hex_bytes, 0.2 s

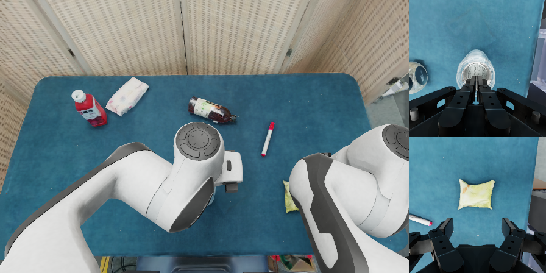R 308 677 139, 0 100 -1, 2 -1 -100, 70. L -6 675 143, 1 100 0, 3 0 -100, 3. Camera 879, 0 92 39, 100 0 0

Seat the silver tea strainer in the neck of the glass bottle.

8008008008008008002D37FD804803800800800FFF
